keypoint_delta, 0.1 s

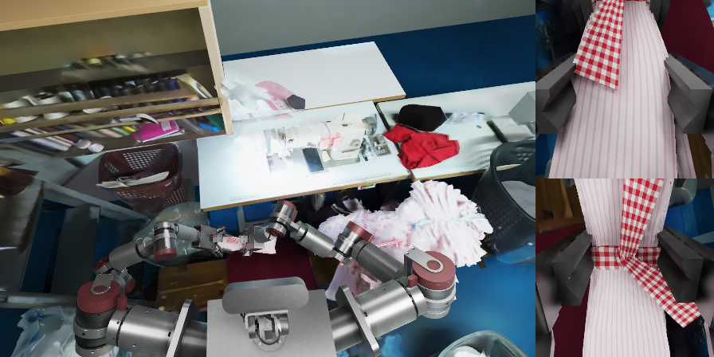R -140 1220 443, -41 89 19, 1 -21 98, 39. L -189 1209 442, 50 85 16, -3 20 -98, 49. Camera 1279, -2 85 53, 100 3 0

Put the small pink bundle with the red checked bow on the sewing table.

R500500500500492539499508462 L500500500501492541499508459
